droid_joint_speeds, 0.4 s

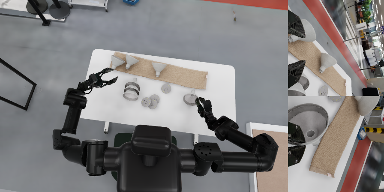R joints -62 -91 110 -119 -65 -9 -27, 418 -371 91, 81 10 -58, 25 -95 19, 5. L joints -13 46 -11 -90 24 2 -49, 552 227 202, 56 -77 -31, -83 -50 -24, 51. Camera 13 33 1354, 31 -1 -95, 2 -100 1

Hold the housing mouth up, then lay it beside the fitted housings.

[-0.31, -0.27, -0.48, -0.38, -0.58, 0.83, 0.83, 1.00, 0.46, -0.09, 0.04, -0.38, -0.18, -0.54, 0.04, 0.37]
